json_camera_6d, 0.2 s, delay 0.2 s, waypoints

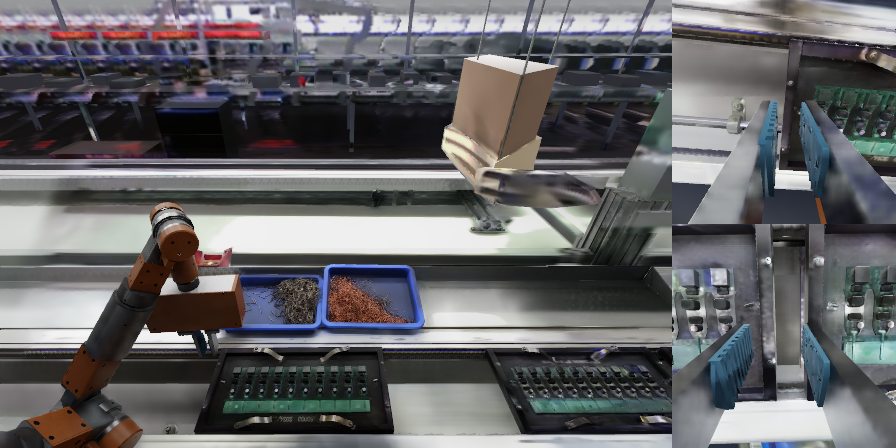R 682 291 589, 0 68 73, 100 -1 0, 33. L -247 237 619, -1 85 52, 100 -4 8, 14. Base. Camera 607, 0 -85 -53
{"right": {"position": [0.682, 0.291, 0.589], "rotation": [-0.006, -0.732, 0.681, 1.000, -0.006, 0.003], "gripper": 0.033}, "left": {"position": [-0.247, 0.237, 0.619], "rotation": [-0.090, -0.523, 0.848, 0.996, -0.041, 0.081], "gripper": 0.014}, "base": [0.000, 0.000, 0.000]}

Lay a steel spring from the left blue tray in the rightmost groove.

{"right": {"position": [0.683, 0.282, 0.584], "rotation": [-0.007, -0.735, 0.678, 1.000, -0.003, 0.008], "gripper": 0.034}, "left": {"position": [-0.241, 0.216, 0.627], "rotation": [-0.122, -0.527, 0.841, 0.993, -0.060, 0.106], "gripper": 0.014}, "base": [0.000, 0.000, 0.000]}
